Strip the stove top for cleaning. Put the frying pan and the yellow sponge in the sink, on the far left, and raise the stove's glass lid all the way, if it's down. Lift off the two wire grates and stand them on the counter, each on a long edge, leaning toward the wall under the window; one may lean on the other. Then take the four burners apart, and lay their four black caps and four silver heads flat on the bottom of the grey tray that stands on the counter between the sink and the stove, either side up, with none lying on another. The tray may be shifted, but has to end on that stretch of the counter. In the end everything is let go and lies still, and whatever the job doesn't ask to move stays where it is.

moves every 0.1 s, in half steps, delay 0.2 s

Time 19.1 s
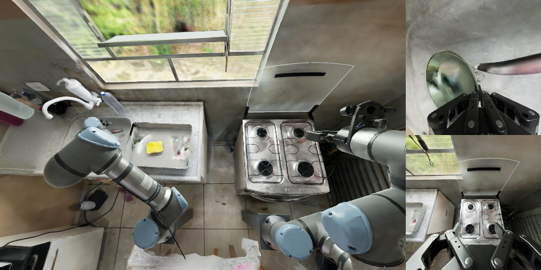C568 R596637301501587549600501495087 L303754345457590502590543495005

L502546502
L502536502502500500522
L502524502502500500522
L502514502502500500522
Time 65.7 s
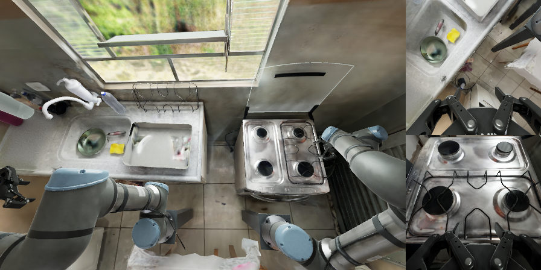C568 R660758319458591502504500600087 L297675256500600500561500421088

R500500500500500500460
R500500500500500500460
R500500500500500500460
R500500500500500500460
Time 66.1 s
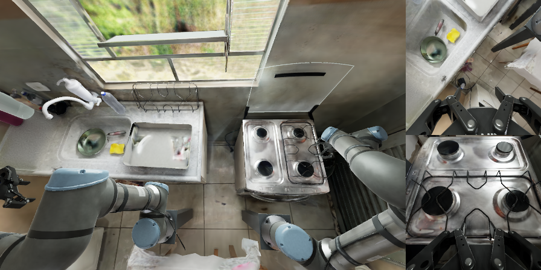C568 R660758319458591502504500600061 L297675256500600500561500421088

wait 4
R498486500498500492490
R494472500499500484490
R488448499497500468490
R484426501498500456490
R478414503498500446490
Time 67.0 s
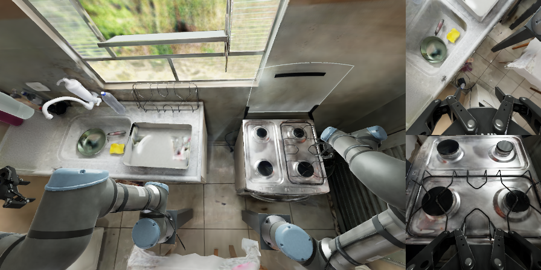C568 R659758319460592502505500600062 L297675256500600500561500421088

R474406503499500440490
R466406504499500438490
R462406504499500436490
R454408504499500436490
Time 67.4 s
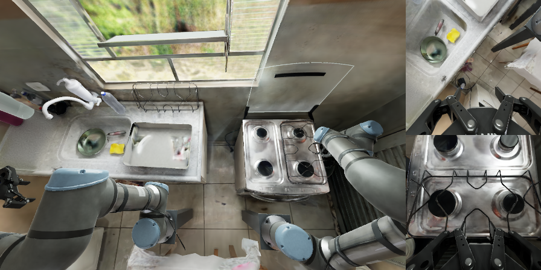C568 R657749319480598500504501600061 L297675256500600500561500421088

R450410504499500434490
R444414504501500434490
R440418505501500434490
R434420505501500436490
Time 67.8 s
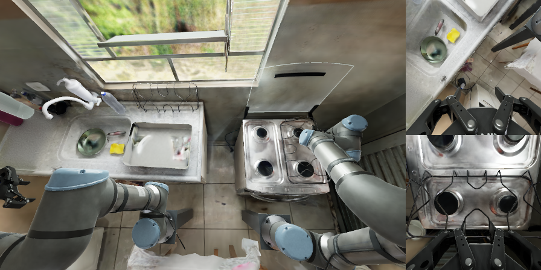C568 R651738319507600499504501600061 L297675256500600500561500421088

R430422507501500436490
R424416505499500436490
R422412505499500436490
R416392504499498436490
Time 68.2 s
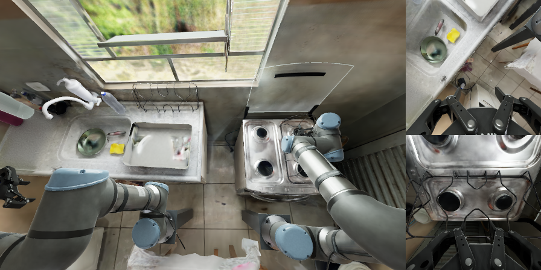C568 R644729320533594498505501600061 L297675256500600500561500421088

R412374504499498436490
R396366501500490448490
R382364499502484460490
R404394500503484474490
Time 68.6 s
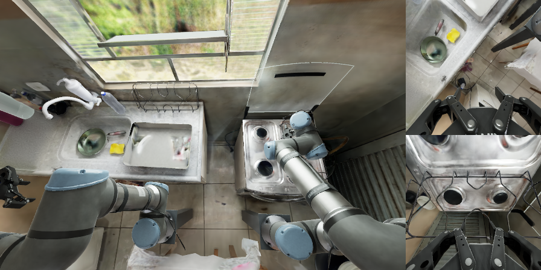C568 R634718320557582496505501600061 L297675256500600500561500421088

R394402493503478486490
R386406491502474492490
R370402486502468496490
R357398484502466498490
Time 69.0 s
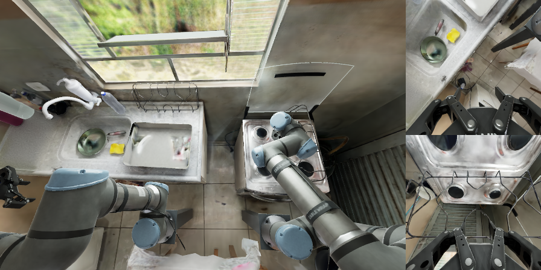C568 R621704319567574501498500600061 L297675256500600500561500421088

R351396483502464500490
R384420487500472500490
R385420485500472500490
R396428487500476500490
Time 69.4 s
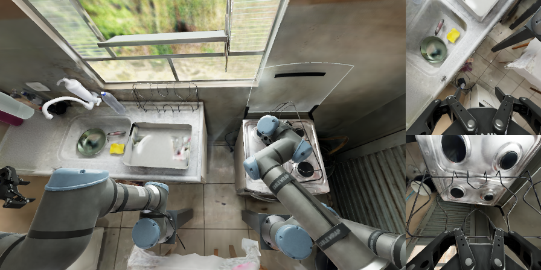C568 R604693318567573511485500599062 L297675256500600500561500421088

R400430488500476500490
R424446491502482500490
R450462494502488500490
R472478497502494500490
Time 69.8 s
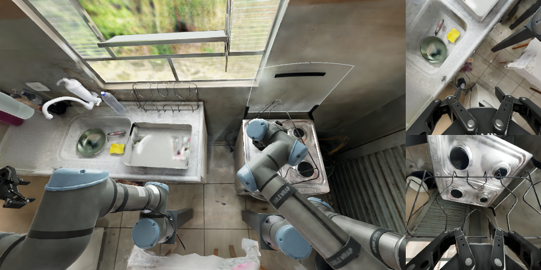C568 R591684316566573518474500597062 L297675256500600500561500421088

R486486497
R494492500
R496494500
R498496500
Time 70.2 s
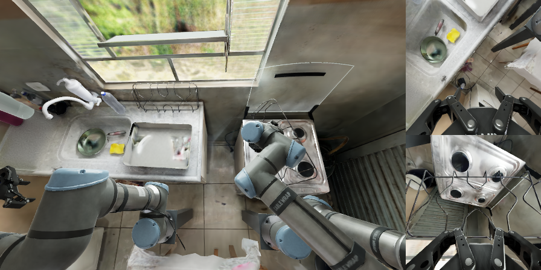C568 R587681316565573520471500596062 L297675256500600500561500421088

hold
hold
hold
hold
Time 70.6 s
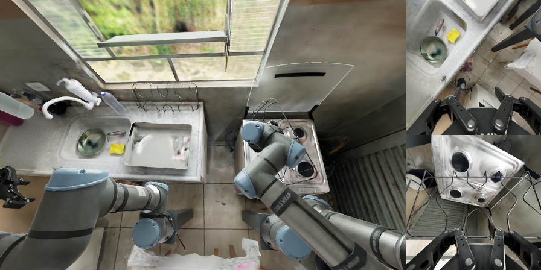C568 R586680316565573521470499596062 L297675256500600500561500421088

hold
R492498510498496500490
R462490534498490502490
R417478572496480504490
R359468616496466508490
R295460659494454510490
R324468634494460508490
R277466658494450508490
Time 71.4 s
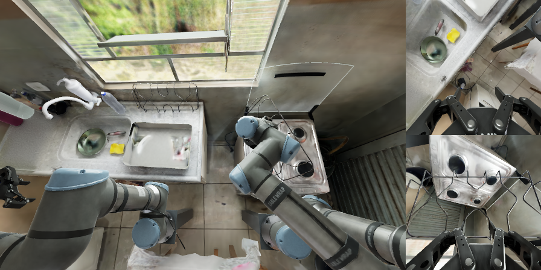C568 R578678323562574524463500593062 L297675256500600500561500421088

R331478617496462506490
R275478644496450506490
R325486608498462504490
R260486640498450504490
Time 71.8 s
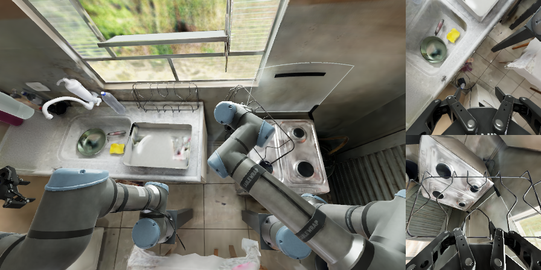C568 R554674341554577534447501585062 L297675256500600500561500421088

R311492606498460502490
R244498631500446504490
R301502599500458502490
R237508618500446502490
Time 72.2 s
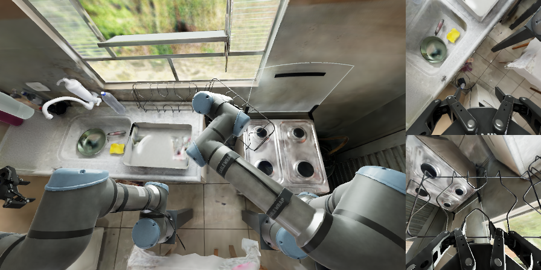C568 R529672356546578542432500573062 L297675256500600500561500421088

R296510587500458500490
R237520600502446500490
R297518573502458500490
R246530583504446498490
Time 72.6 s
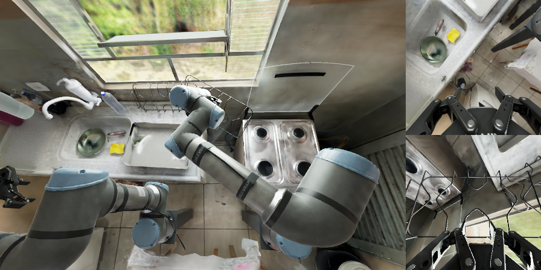C568 R502672369536579550419500558062 L297675256500600500561500421088

R305524559504460498490
R263536564506450498490
R239546559508446496490
R286540545508456498490
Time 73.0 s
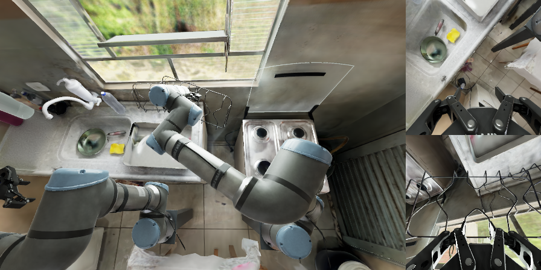C568 R474674379525578558409499541062 L297675256500600500561500421088

R278546536508452496490
R293548527510456496490
R311548520508458496490
R349542513508468496490
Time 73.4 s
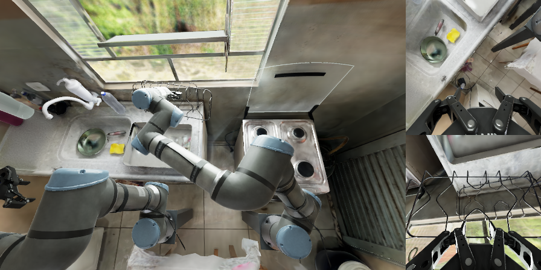C568 R447679385514576564402499522062 L297675256500600500561500421088

R398530507506478498490
R440520503504486498490
R468512501502492500490
R484508499
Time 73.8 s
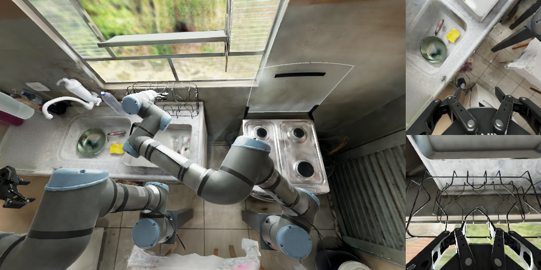C568 R428683387505573568400500508062 L297675256500600500561500421088

R492506500
R494506500
R496504500
hold
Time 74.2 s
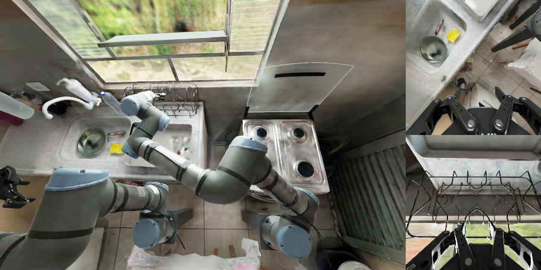C568 R425684387504573569400500505062 L297675256500600500561500421088

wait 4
R502510506
R504520510
R503532516
R503530516
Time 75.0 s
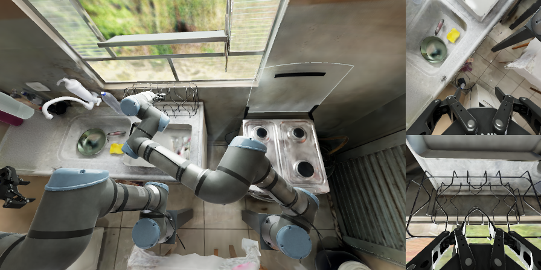C568 R425685387503573568400500505062 L297675256500600500561500421088

R503534518
R503536520
R503540522
R503536520
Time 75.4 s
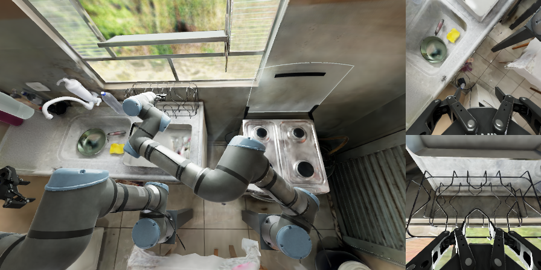C568 R425688389503573568400500505062 L297675256500600500561500421088

R503536520
R503538520
R503538520
R503540520
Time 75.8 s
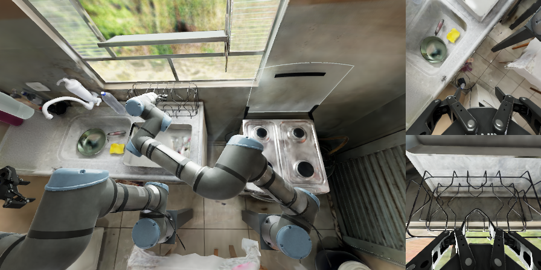C568 R425693391504573568400500505062 L297675256500600500561500421088

R503542520
R501534516
R501526512498500500517
R502516508498500500517
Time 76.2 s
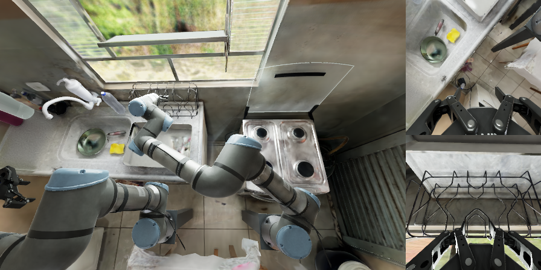C568 R425698393504573568400500505062 L297675256500600500561500421088

R502508504498500500517
R502504502500500500517
R502502502500500500515
R502504500
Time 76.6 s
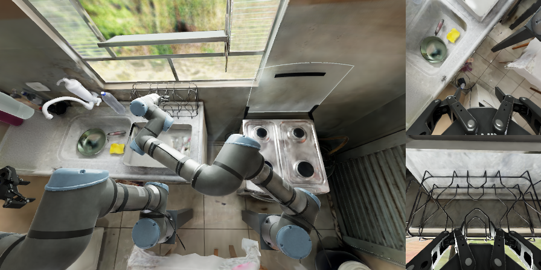C568 R425700394503573568400500505071 L297675256500600500561500421088

hold
hold
hold
hold
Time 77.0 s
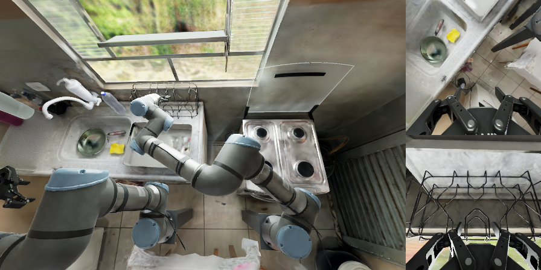C568 R425700394503573568400500505078 L297675256500600500561500421088

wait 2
R499478482
R498456464
R519424437498506502509
R540396418498510504509
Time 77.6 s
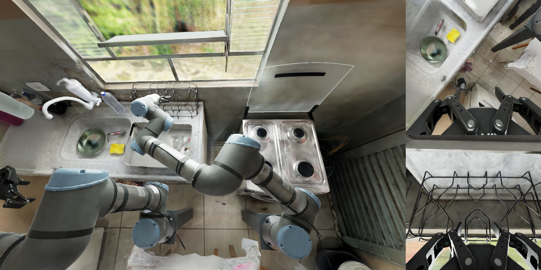C568 R426701394504573568400500505078 L297675256500600500561500421088

R576386411494516508509
R604382413492522510509
R589408434494518508500
R603410436492522510500
